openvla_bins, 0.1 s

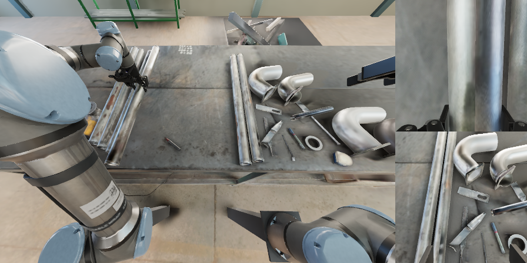R 411 -122 301, 0 -3 100, 100 -1 0, 87. L -347 -252 751, 1 48 88, -100 -4 3, 57. Camera 653, -1 -47 -88

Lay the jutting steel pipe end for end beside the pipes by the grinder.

128 128 128 128 128 128 254 128 130 132 128 128 128 51
